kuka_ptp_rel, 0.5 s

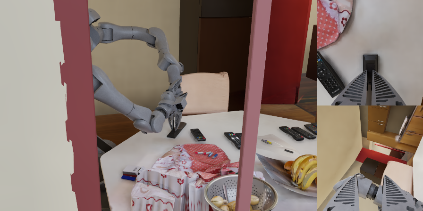R joints 22 -72 -116 -100 131 -7 63, 491 -58 308, 35 90 26, 39 11 -92, 72. L joints -37 27 107 -104 -23 58 -55, 451 42 39, 0 -1 -100, -96 28 0, 11. Camera 549 -1768 834, -10 93 -34, 99 10 0

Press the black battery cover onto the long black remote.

R: GRIP(74.1)
L: PTP_REL {A1 0.21, A2 0.01, A3 -0.04, A4 0.15, A5 0.23, A6 -0.08, A7 -0.05}
L: GRIP(11.5)
